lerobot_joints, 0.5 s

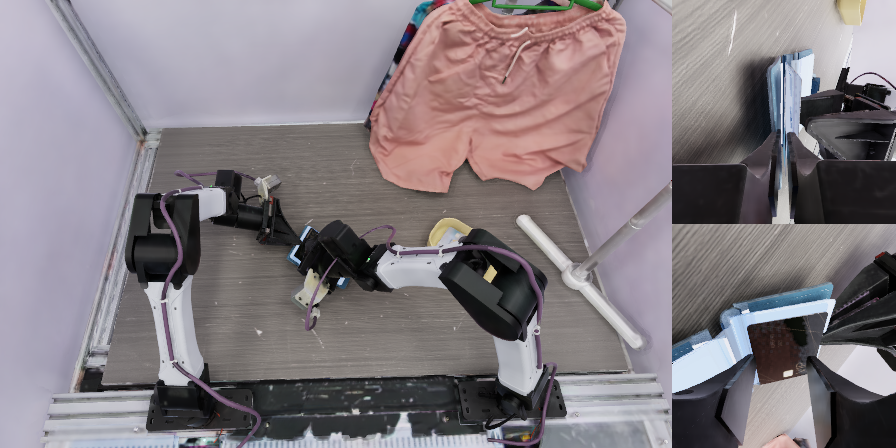R joints 50 116 62 8 -7 -98, 330 78 33, 34 62 -70, 34 61 71, 43. L joints -4 130 78 -30 67 0, 363 123 33, -1 -92 -38, -15 -37 91, 5. Camera -94 29 904, 49 0 -87, -3 -100 -1
{"right_j1.pos": 50.5, "right_j2.pos": 115.7, "right_j3.pos": 62.4, "right_j4.pos": 7.8, "right_j5.pos": -7.4, "right_j6.pos": -97.5, "right_grip.pos": 48, "left_j1.pos": -3.9, "left_j2.pos": 129.7, "left_j3.pos": 78.5, "left_j4.pos": -30.5, "left_j5.pos": 66.9, "left_j6.pos": -0.2, "left_grip.pos": 6}

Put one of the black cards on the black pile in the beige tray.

{"right_j1.pos": 50.6, "right_j2.pos": 115.1, "right_j3.pos": 62.2, "right_j4.pos": 8.9, "right_j5.pos": -7.5, "right_j6.pos": -98.0, "right_grip.pos": 46, "left_j1.pos": -4.2, "left_j2.pos": 129.6, "left_j3.pos": 78.3, "left_j4.pos": -30.7, "left_j5.pos": 66.9, "left_j6.pos": -0.2, "left_grip.pos": 0}
